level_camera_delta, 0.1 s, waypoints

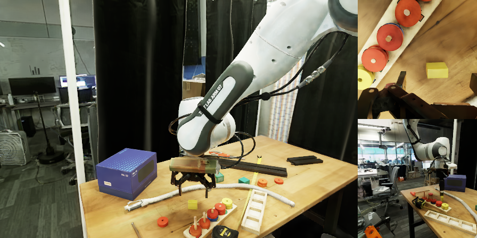R 38 433 612, 0 100 0, -98 0 18, 83. Camera 486, -1 24 97, 100 3 0

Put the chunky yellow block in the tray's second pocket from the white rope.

R498521506500493500473
